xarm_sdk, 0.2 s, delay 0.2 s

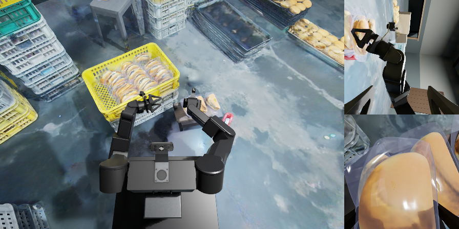R 559 -198 289, 42 -10 -90, -17 -98 4, 77. L 470 29 481, 31 -94 -13, 10 -10 99, 68. Camera -126 -44 1445, 46 0 -89, -1 -100 0
right.set_servo_cartesian([558.7, -197.6, 288.9, 177.7, -25.5, -8.7])
right.set_gripper_position(658)
left.set_servo_cartesian([469.5, 28.8, 480.9, 97.5, 3.3, 18.8])
left.set_gripper_position(574)

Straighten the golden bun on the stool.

right.set_servo_cartesian([558.9, -198.4, 287.9, 177.2, -25.3, -8.5])
right.set_gripper_position(700)
left.set_servo_cartesian([469.7, 28.6, 480.8, 97.4, 3.3, 18.9])
left.set_gripper_position(580)
